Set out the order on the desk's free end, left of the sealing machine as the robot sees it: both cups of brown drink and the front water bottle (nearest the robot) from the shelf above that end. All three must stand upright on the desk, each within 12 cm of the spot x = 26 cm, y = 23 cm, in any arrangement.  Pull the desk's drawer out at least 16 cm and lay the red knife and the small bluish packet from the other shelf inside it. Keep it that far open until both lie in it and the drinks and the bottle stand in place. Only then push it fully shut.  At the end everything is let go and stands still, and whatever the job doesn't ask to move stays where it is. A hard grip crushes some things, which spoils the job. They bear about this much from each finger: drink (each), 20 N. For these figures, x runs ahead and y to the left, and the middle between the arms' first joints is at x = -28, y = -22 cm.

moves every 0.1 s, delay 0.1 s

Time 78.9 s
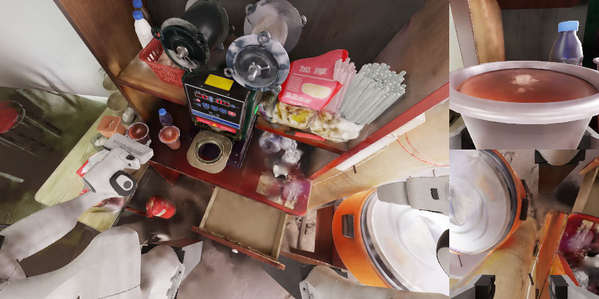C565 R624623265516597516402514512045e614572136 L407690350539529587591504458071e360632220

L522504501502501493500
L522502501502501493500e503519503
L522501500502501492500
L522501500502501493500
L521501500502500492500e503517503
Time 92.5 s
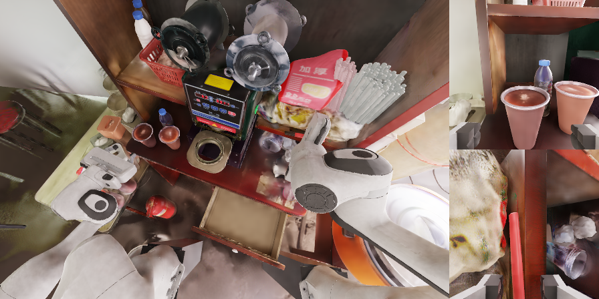C565 R568629314531557576480582447031e598541189 L400673325542524588590499457077e371634177

R485497507
R482497509
R482497511
R482498512
R483498511
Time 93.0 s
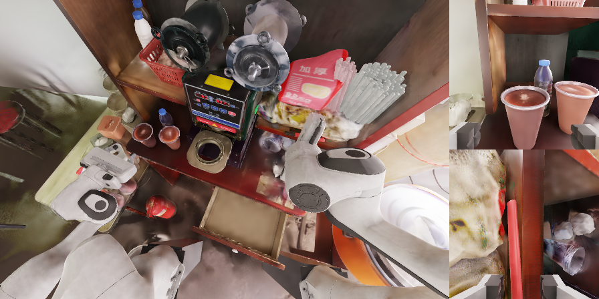C565 R564629314531557576481582446030e597541190 L400673325542524588590499457077e371634177

R483498511
R483497510
R486497509
R486497508
R486497508
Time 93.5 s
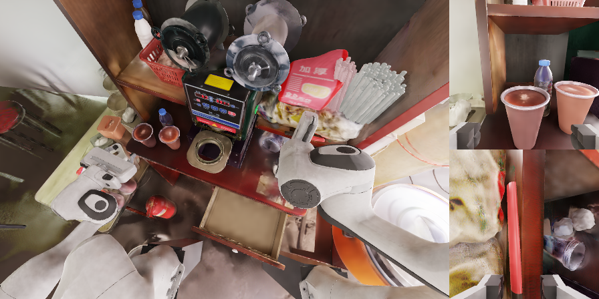C565 R561630316531557576481582446030e595541193 L400673325542524588590499457077e371634177

R488497508
R489496507
R491496506
R492496505
R493496505
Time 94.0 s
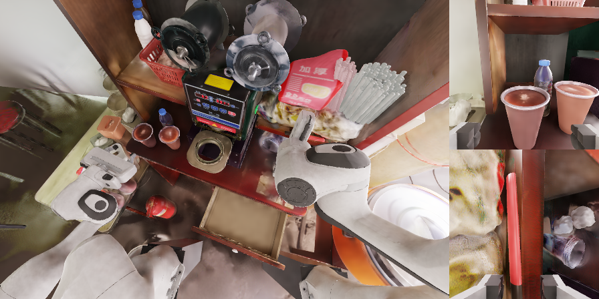C565 R559630317531557576481582446030e595540195 L400673325542524588590499457077e371634177

R493496505
R494497505
R496498504
R499499502
hold
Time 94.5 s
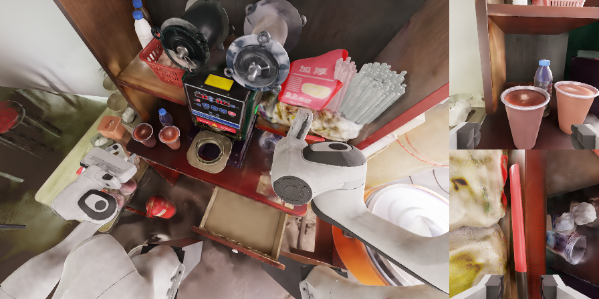C565 R557629318531557576480582447030e594540196 L400673325542524588590499457077e371634177

hold
hold
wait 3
R498500500500496501500
R496501501500493501500
R495501502500491501500
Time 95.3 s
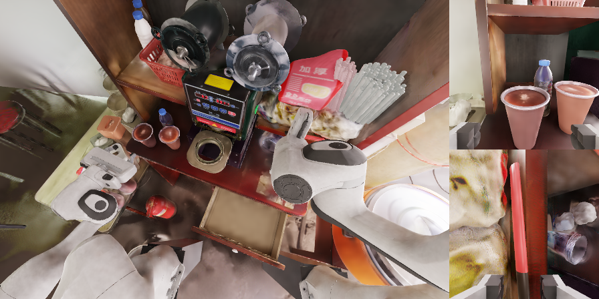C565 R557629318531557576480582447030e594540196 L400673325542524588590499457077e371634177

R495501502500491501500
R497501502500493501500
R498501501500495500500
R499501501500496500500
R499501501500497500500
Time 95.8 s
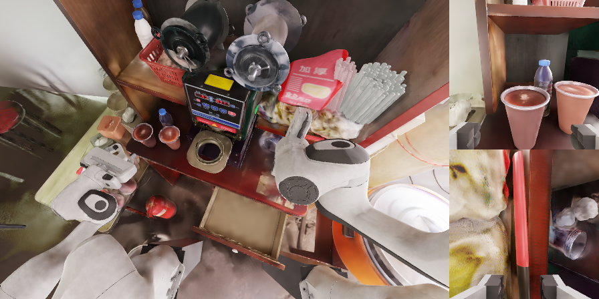C565 R556629319526557578482582446030e595540196 L400673325542524588590499457077e371634177

R499501501500497500500
hold
hold
hold
hold
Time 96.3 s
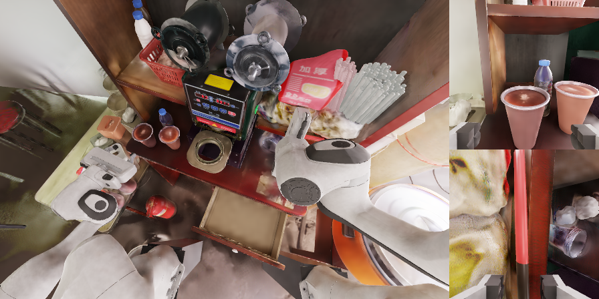C565 R556629319523557579484582445030e595540197 L400673325542524588590499457077e371634177

hold
hold
hold
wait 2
R499500500500500500495
R499500500500500500495
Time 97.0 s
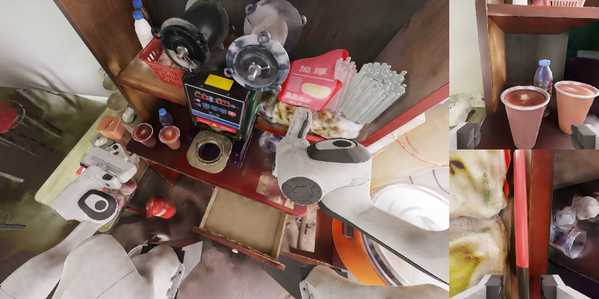C565 R556629319523557578484582445028e595540197 L400673325542524588590499457077e371634177

R499500500500500500495
R499500500500500500495
R500500500500500500495
R500500500500500500495
R500500500500500500495
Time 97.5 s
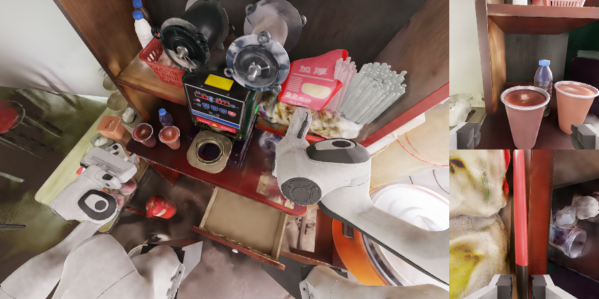C565 R556629319523557579484582445015e595540197 L400673325542524588590499457077e371634177

R500500500500500500495
R500501499500500500495
R500501499500500500495
R500503498499500500495
R500503498499500500495
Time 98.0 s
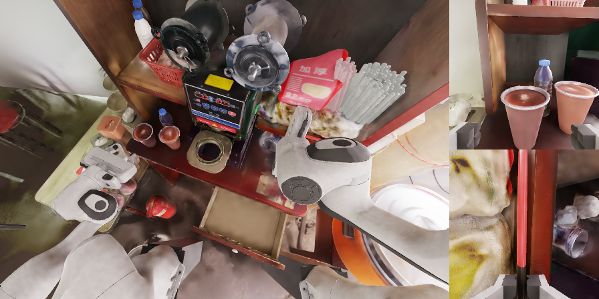C565 R556629319523557579484582445008e595540197 L400673325542524588590499457077e371634177

R500503498499500500495
R500503498499500500509
R500503498
R500503498
R500503498
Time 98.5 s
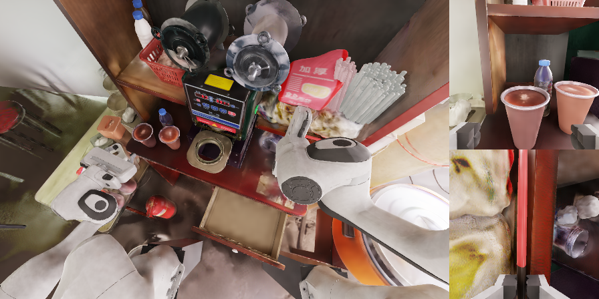C565 R556629319523557579484582446008e595540197 L400673325542524588590499457077e371634177

R500503498
R500503498
R500503498
R500503498
R500503498
R500503498
R500503498
R500503498
R500503498
R499501495499500500506
R498498492
R495495483
R492491475
R488490463
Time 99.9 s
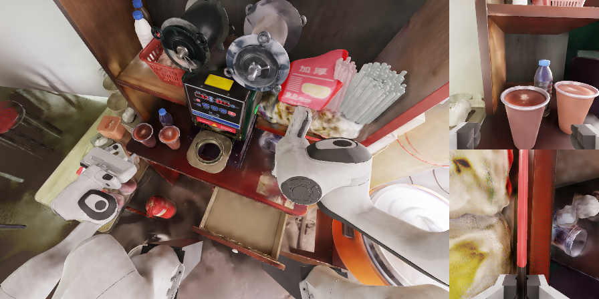C565 R555628318523558578483582445007e595540196 L400673325542524588590499457077e371634177

R486488455
R485496461500496495500
R484505468498492492500
R482521472495488490500
R479532474492485488500
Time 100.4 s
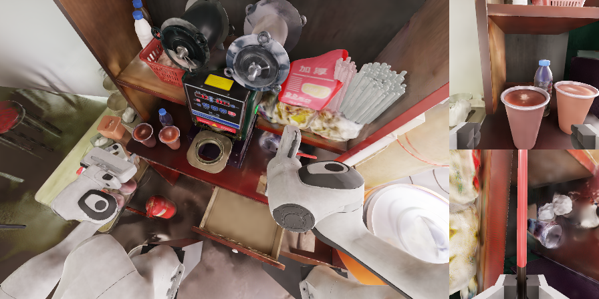C565 R547634304519562576488578439007e596541190 L400673325542524588590499457077e371634177

R474540473490482487500
R470545474489480487500
R468547474488479487500
R468547474488478487500
R468547473488477487500
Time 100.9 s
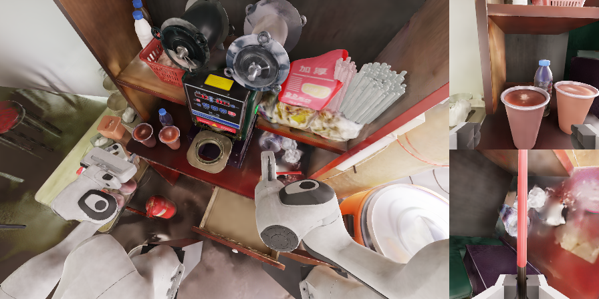C565 R539652291514571569511568428007e593540196 L400673325542524588590499457077e371634177

R468548473488477487500
R469548472489476488500
R468549472489476488500
R467549473489476489500
R465549474488475489500
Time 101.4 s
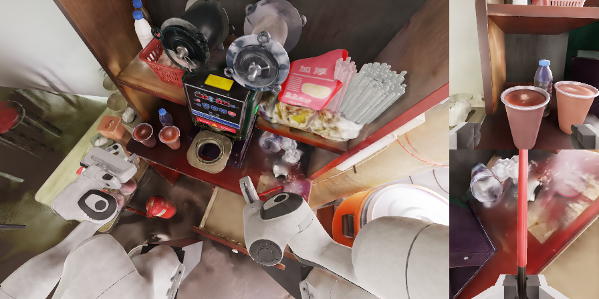C565 R530675274507583555544547423007e582543211 L400673325542524588590499457077e371634177

R464550474488475489500
R464552474488475490500
R464554475488474490500
R464556475488474491500
R467559478489475492500
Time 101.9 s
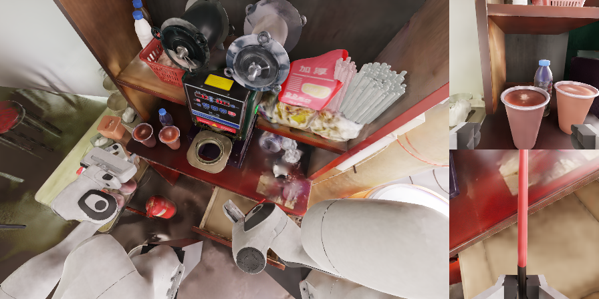C565 R522693259505591541568527431007e571549225 L400673325542524588590499457077e371634177

R469561481489475492500
R476563493490478493500
R481564505491480494500e468557550
R486561516493483495500e474557546
R489559523494486496500
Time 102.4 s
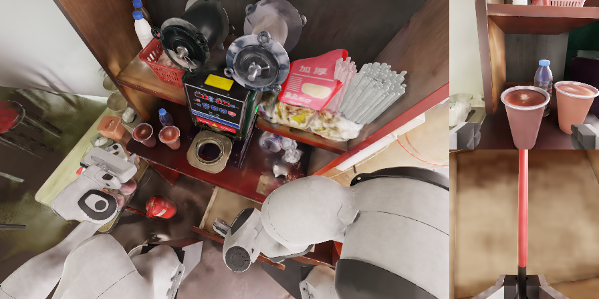C565 R516717247506597525587507451007e557566242 L400673325542524588590499457077e371634177

R491553526495488497500
R492548526496489498500
R491539524499492499500
R490531522501494500500
R490523520502495501500
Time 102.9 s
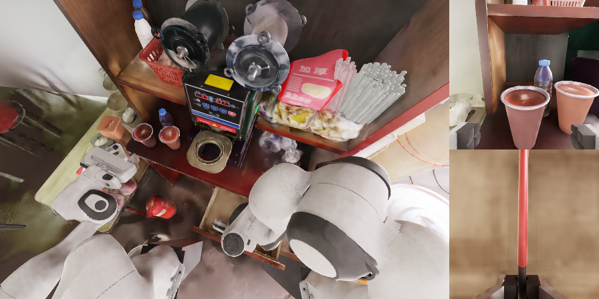C565 R516735249509598517592498460007e551582254 L400673325542524588590499457077e371634177

R490518519503496501500
R491513520504497502500e490512499
R491509520504497502500e490509497
R491505520504498502500
R490502518505498501500
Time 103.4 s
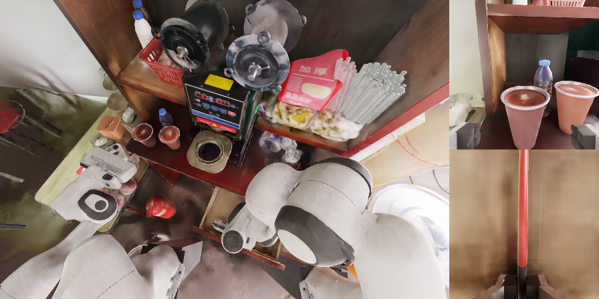C565 R516741249508599515592498462007e549588256 L400673325542524588590499457077e371634177

R490501518505498501500
R490501518505498501500
R490501518505498501500
R490501518505498501500
R492500515505498501500
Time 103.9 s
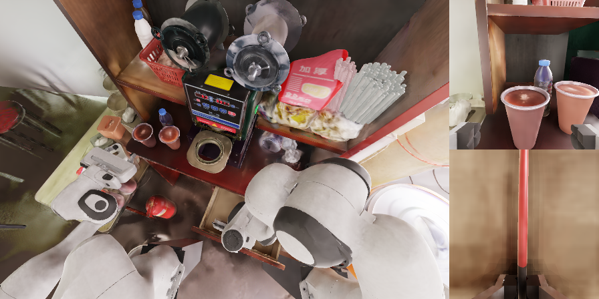C565 R515741251508598515593498462007e548588256 L400673325542524588590499457077e371634177

R495500510504499501500
R498500505
R501500502
R502500501
R502500501
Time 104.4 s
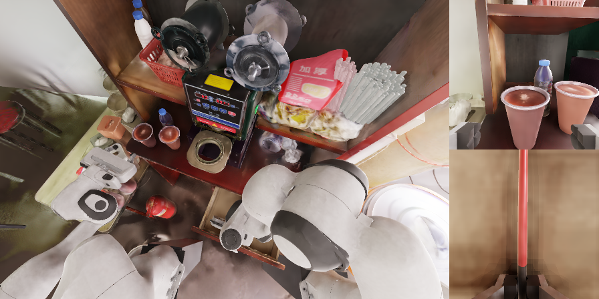C565 R513741254506598519593501463007e547588255 L400673325542524588590499457077e371634177

R502500501
hold
hold
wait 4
R502500501500500499540
R502500500500500499540
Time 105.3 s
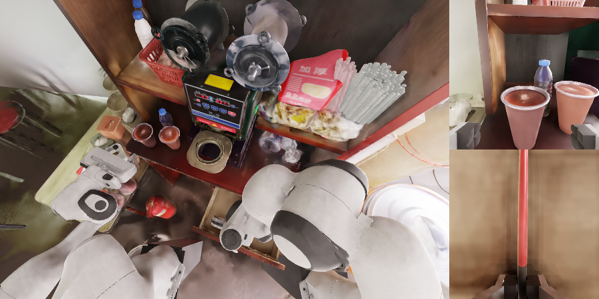C565 R514741254507598520593501463013e547588255 L400673325542524588590499457077e371634177

R500500498499500500540
R499499498499500500537
R499499498499500500523
R499499498499500500508
R499499498
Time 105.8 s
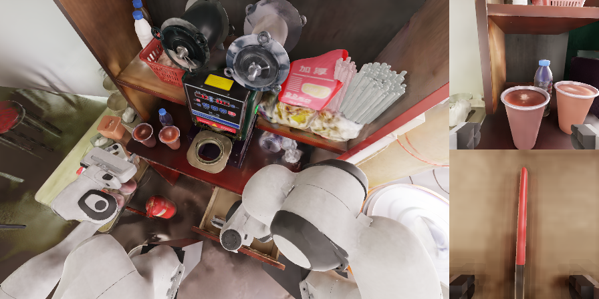C565 R514742254507598520593501463079e547589255 L400673325542524588590499457077e371634177

R499499498
R499499498
R499499498
R499499498
R499489498
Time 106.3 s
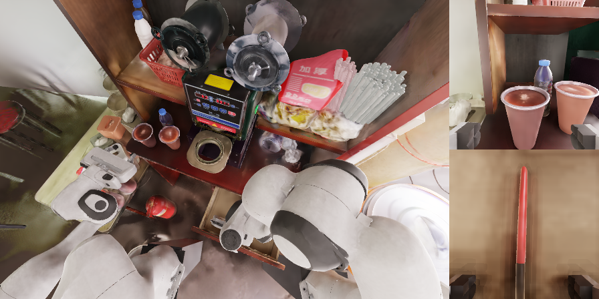C565 R514742254508598520593501463078e547589255 L400673325542524588590499457077e371634177

R500479498
R503465503502502501500
R506453508505505502500
R511441517510510504500
R515433523514515506500
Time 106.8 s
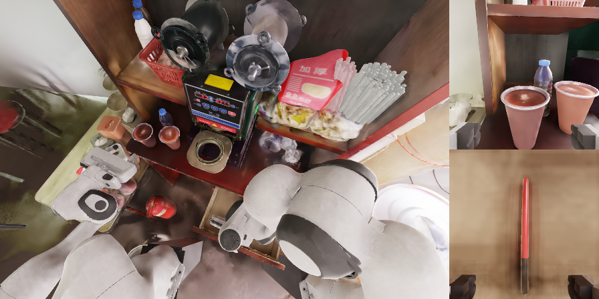C565 R513735255507598521592502461078e549583252 L400673325542524588590499457077e371634177

R519427529517519507500
R521425532520520508500
R523425532522521509500
R523426531523521510500
R524428530523520511500
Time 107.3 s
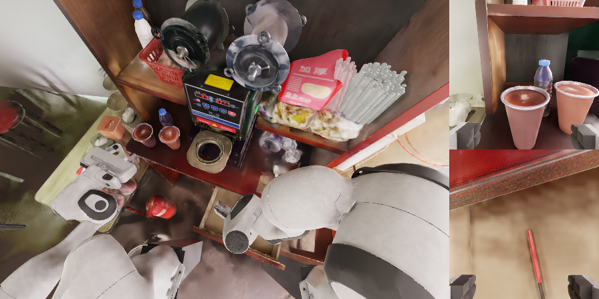C565 R516713265505593537580518443078e558564242 L400673325542524588590499457077e371634177

R525430529523520512500
R525431529524519513500
R526433529524519513500
R523433531524519514500
R519433533523518515500
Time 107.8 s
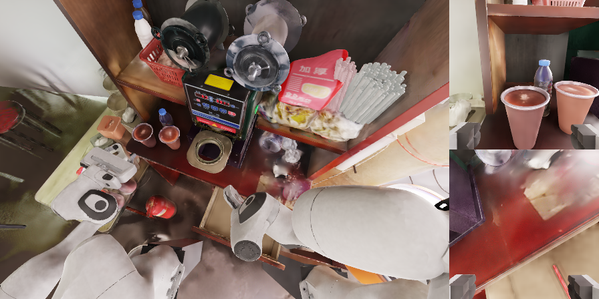C565 R522690277506580559560544434078e569550227 L400673325542524588590499457077e371634177

R515432536524517516500
R513432537524517516500
R512432537524516516500
R512433537523516517500
R512434535523515517500
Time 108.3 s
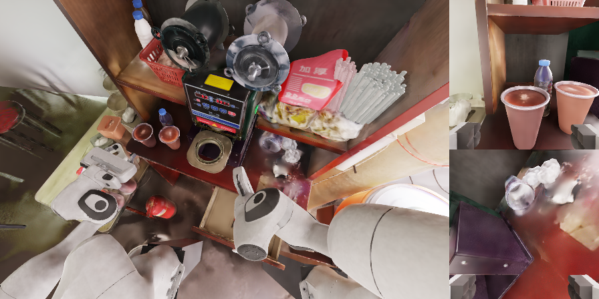C565 R525668290509563577536570439078e579544215 L400673325542524588590499457077e371634177

R512435535522515516500
R510438532521514516500
R509441531520513515500
R509446528518511514500
R509450526517510513500
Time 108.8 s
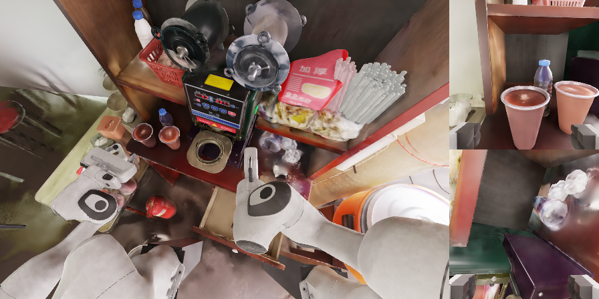C565 R527648301514546588514587452078e585541207 L400673325542524588590499457077e371634177

R509455523515509512500
R509458521514508512500
R507470515511506509500
R505480509508503506500
R504489505505502504500
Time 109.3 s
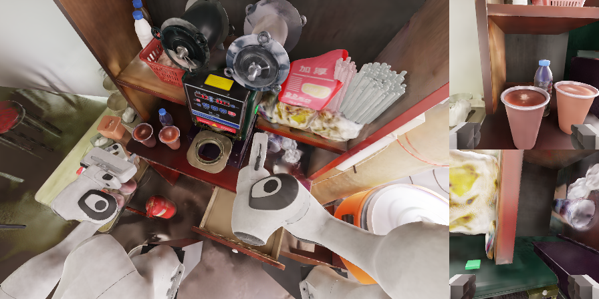C565 R529633309519534592498594466078e588541203 L400673325542524588590499457077e371634177

R503492504504501503500
R503492504504501502500
R503492504504501502500
R502493503503500502500
R501495502
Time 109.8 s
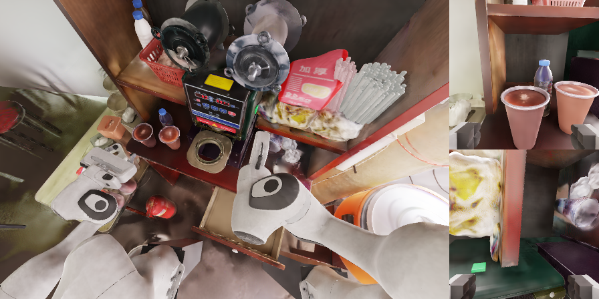C565 R530632309520532593496595468078e588541202 L400673325542524588590499457077e371634177

R501497501
hold
hold
hold
hold
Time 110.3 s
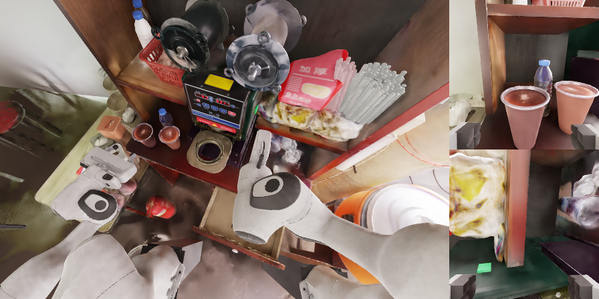C565 R530631310520530593495595470078e589541202 L400673325542524588590499457077e371634177

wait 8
R502501509
R504501519
R506502533
R506503544
R502505538
R500507540
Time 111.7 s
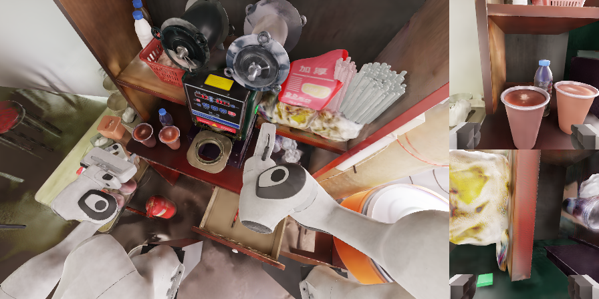C565 R534630317519530594495595471078e588541204 L400673325542524588590499457077e371634177

R498508540
R496507532
R497507532
R497506530
R496505525
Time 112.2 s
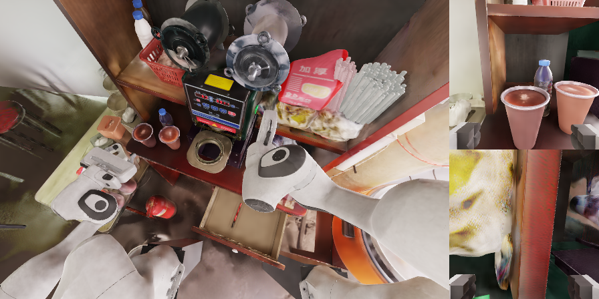C565 R537631327520530593495595470078e586542211 L400673325542524588590499457077e371634177

R497506524498500501500
R497506522
R497506518
R497506516496500500500
R497506515494501500500
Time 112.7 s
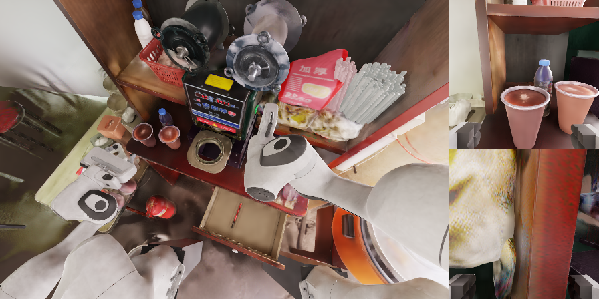C565 R538632333519532593494595469078e585543215 L400673325542524588590499457077e371634177

R496505513493501499500
R497505512492501499500
R496506509491501499500
R495508507491502498500
R495510504487503498500
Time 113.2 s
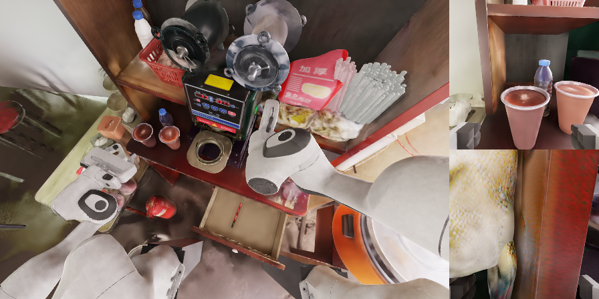C565 R539632335520538590494592462078e585543216 L400673325542524588590499457077e371634177

R494512502483503498500
R494511503484502498500
R495507505489501498500
R495506507494500499500
R496506506496500499500
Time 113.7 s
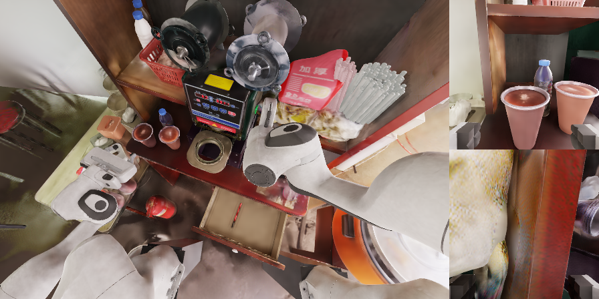C565 R538634334522550584493586450078e585543217 L400673325542524588590499457077e371634177

R496506506497500499500
R496506506497501499500
R496505506
R496505504
R498505502
